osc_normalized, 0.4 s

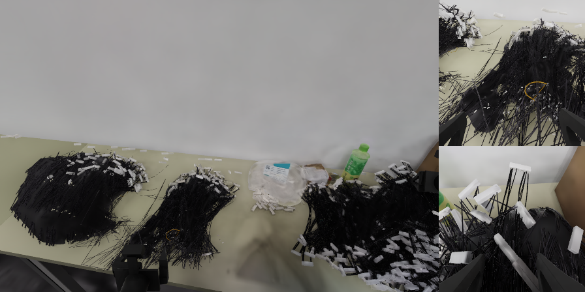R 678 -644 171, 71 -16 -68, -22 -98 0, 49. L 451 259 124, 95 2 -32, 2 -100 -2, 87. Base. Camera 153 59 729, 79 0 -61, 1 -100 0

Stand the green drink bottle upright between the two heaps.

[-0.020, -0.005, -0.005, 0.006, 0.017, -0.006, -0.12, 0.000, 0.000, 0.000, 0.000, 0.000, 0.000, -0.93, 0.000, 0.000, 0.000]
